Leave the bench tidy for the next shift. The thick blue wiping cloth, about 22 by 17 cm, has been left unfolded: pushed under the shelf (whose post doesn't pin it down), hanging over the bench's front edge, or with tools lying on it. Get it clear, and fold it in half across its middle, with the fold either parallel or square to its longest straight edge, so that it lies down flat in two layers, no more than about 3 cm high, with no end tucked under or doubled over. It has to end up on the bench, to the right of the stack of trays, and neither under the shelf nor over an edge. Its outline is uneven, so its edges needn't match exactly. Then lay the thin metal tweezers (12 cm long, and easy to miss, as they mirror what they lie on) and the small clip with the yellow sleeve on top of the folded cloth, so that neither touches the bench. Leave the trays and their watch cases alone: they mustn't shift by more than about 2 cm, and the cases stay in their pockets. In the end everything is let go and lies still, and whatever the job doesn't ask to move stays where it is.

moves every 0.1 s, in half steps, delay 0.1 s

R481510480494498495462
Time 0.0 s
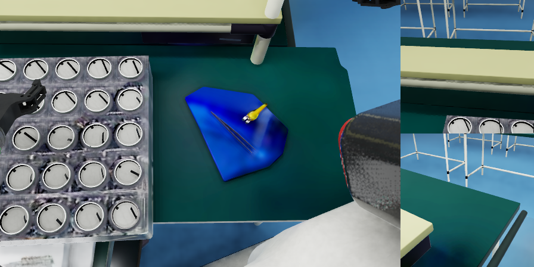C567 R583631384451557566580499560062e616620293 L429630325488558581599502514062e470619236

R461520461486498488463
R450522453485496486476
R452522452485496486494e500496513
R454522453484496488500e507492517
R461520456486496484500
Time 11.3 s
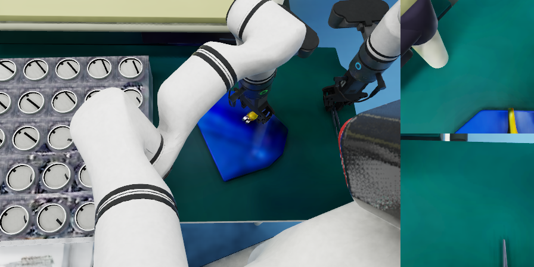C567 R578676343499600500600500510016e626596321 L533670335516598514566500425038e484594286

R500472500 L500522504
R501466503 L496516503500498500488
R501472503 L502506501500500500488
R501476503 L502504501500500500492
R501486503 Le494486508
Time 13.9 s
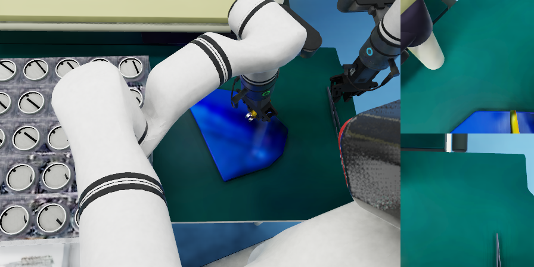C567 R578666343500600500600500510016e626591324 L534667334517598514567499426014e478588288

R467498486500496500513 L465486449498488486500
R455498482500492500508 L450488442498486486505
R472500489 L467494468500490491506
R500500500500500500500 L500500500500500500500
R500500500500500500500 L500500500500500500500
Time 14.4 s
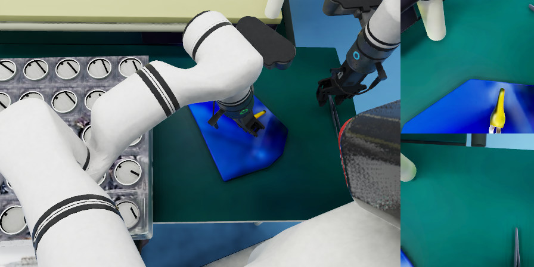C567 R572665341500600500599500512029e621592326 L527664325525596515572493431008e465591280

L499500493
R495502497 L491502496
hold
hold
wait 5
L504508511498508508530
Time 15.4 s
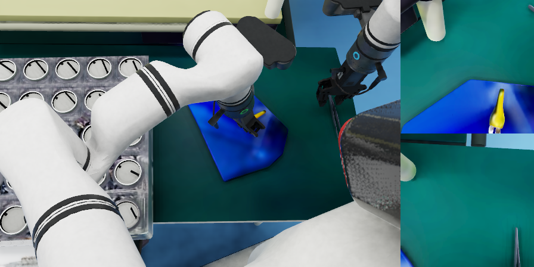C567 R572665340500600500599500513029e621592326 L527664325525596515572492431008e466590281

L508514520495514515530
L520518523494520517518
L523522527494524522500
L520526519495518515500
L519528507496512507500
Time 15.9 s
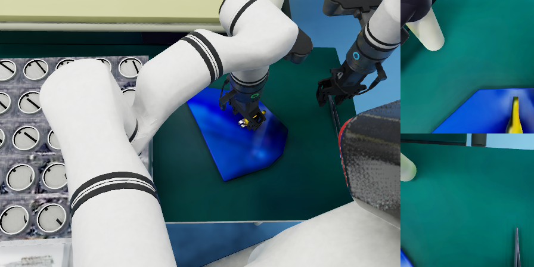C567 R572665340500600500599500513029e621592326 L529669332511599508561500421037e478586289

L511520501498506504500
L510516498
L504520500
L503518499
L503510499500500500489e503492504
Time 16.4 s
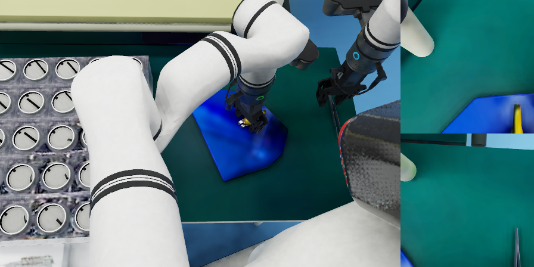C567 R572665340500600500599500513029e621592326 L530674332510599507559500420037e483587290

L503506499500500500489e500488504
L502502501500500500484
L499504502500500500490
L499502502500500500486
L502502501500500500490
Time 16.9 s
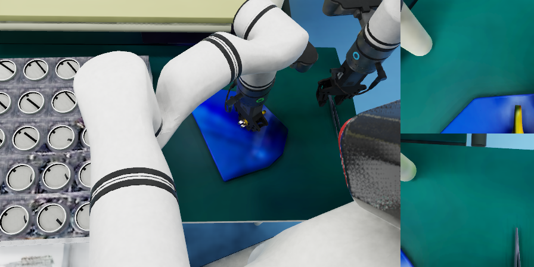C567 R572665340500600500599500513029e621592326 L530675332509599507559500420018e483586290

L503502499500500500492
L503500499500502500493
L503500499500502500493
hold
hold
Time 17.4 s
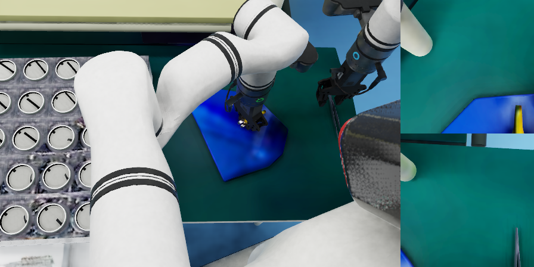C567 R572665340500600500599500513029e621592326 L530675332509599507559500419017e484585291

L500496500
L500492500
L500486500
L497482501
L496488503
L496496503
hold
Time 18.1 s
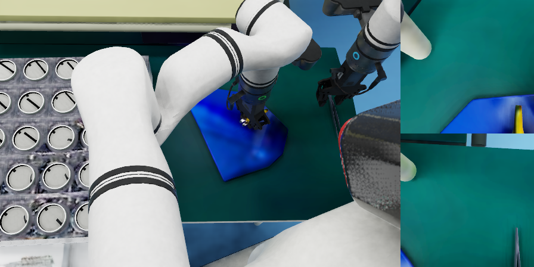C567 R572665340500600500599500513029e621592326 L531673331510599507559500419017e482584291

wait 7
L496476494499498497490
L493454488500496496490
R479498492500498500500 L475462470502488487490
R461496485500494500500 L462480450503482481490
R465496485500494500500 L460494463502486487490
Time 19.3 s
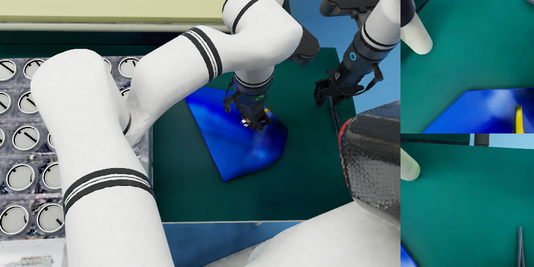C567 R568665339499600500599500514029e618592327 L528665325518598509565495424017e472584287

R460496482500494500500 L464494464502486487490
R444496477500492500500 L466490452503484481490
R450496480500492500500 L466496461500486487490
R452494481500492500500 L467496464500484487490
R443494476500492500500 L469490454503484481490
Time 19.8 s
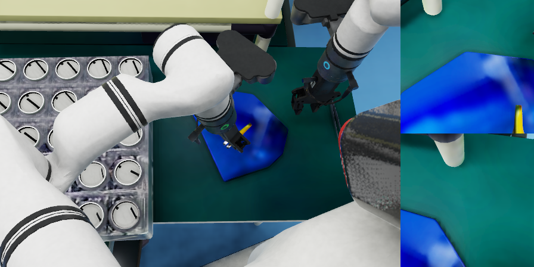C567 R558664335500600500598500519029e608593329 L521663315528595512571488431017e455589273

R447496476500492500500 L467496457501486485490
R448496479500492500500 L467496457501484485490e459522411
R442494478500492500500 L467492450503484481490e460520391
R446494478500492500500 L469498454500486487490
R447494476500492500500 L469496454498484486490
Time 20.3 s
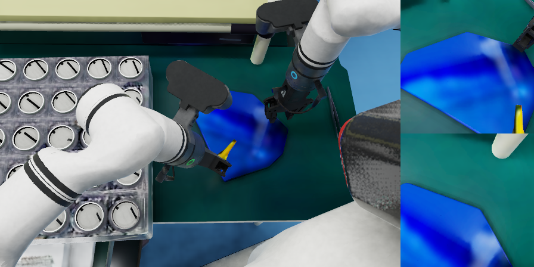C567 R542662329500600500596500526029e593592329 L512661303541589519578477442017e443593248

R439494475500492500500 L469490449501484480490
R446496478500492500500 L469496454499486484490
R446496478500492500500 L475496461500486487490
R439494475500490500500 L476494462502486487490
R445494475499490502500 L479498465498488490490
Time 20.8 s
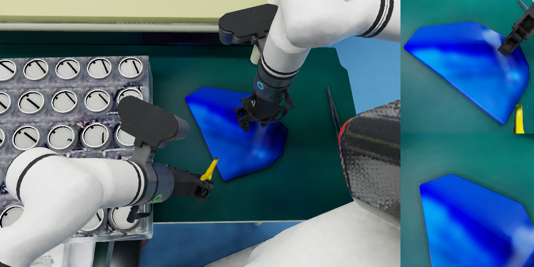C567 R530662324500600500595500532029e580590327 L506659293550583525580467450017e440592228

R451494478499492502500 L490500484498494495490
R456496481500494500500
R457496479500494500500
R466496483500494500500
R473496487e478476496
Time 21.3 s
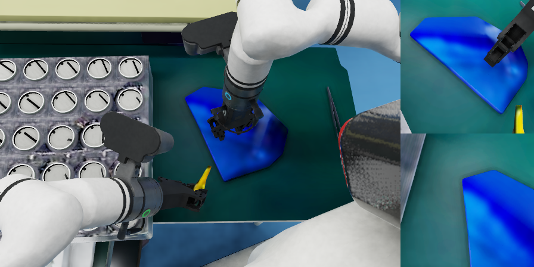C567 R517661319500600500593500538029e569586324 L504659290552581526581464453017e440590220

R478496489498496499500e482476500
R481494497
R484496497
R487498491499498502500
R487498491
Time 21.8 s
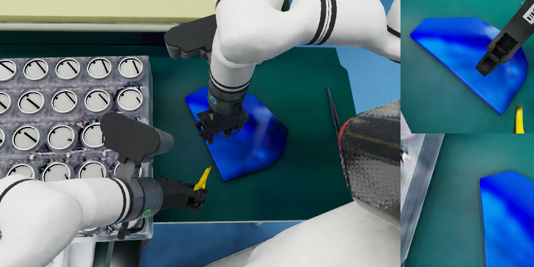C567 R513660317500600500592500539029e564582322 L504659290552581526580464453017e440590220

R487498494500496500500
R490498493e492480503
R494500495e497484505
R498496504
R500498504
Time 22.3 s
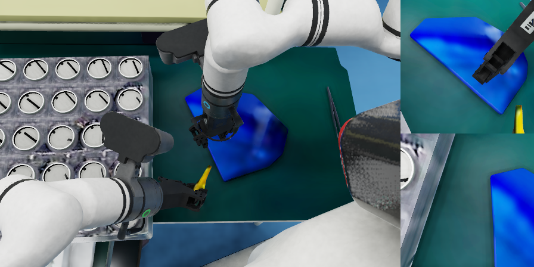C567 R511660316500600500591500541029e562580322 L504659290552581526580464453017e440590220

hold
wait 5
R497518512
R491534522
R494528513
R495524506
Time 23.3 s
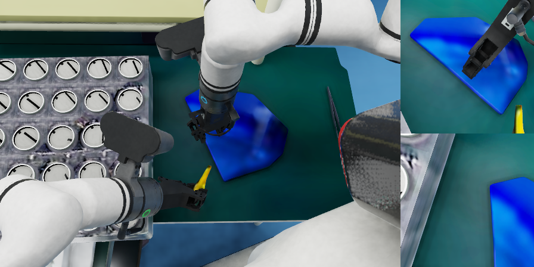C567 R510664320500600500591500541029e562581321 L504659290552581526580464453017e440590220

R494528508499500502500
R496528507
R498524504e496496498
R499516502e496490500
R496508503
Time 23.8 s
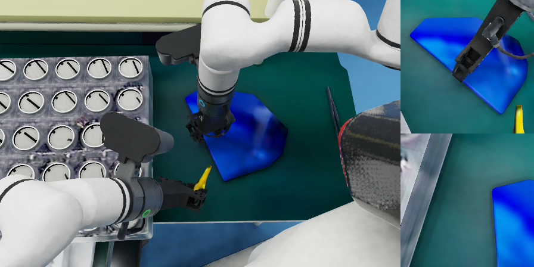C567 R509670321500600500591501541029e561582320 L504659290552581526580464453017e440590220

R498510504
R498514499
R500516496
R500516496
R501510498500500500470
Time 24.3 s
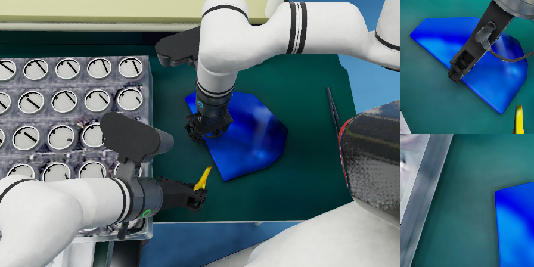C567 R509672322499600500591501540029e561582320 L504659290552581526580464453017e440590220

R501506498500500500470
R501504498500500500484e497492501
Re496492500
R496496500
hold
